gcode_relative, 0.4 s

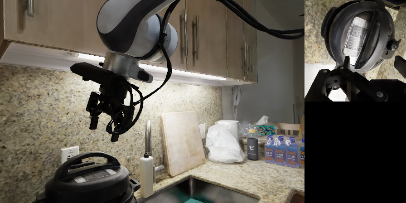R 501 136 355, 30 11 -95, 92 22 32, 78. Camera 39 402 439, 71 -70 1, -70 -71 -2

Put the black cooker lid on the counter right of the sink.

G91 G1 X10.8 Y3.4 Z-5.2 A2.9 B-0.9 C-6.7 S78.5
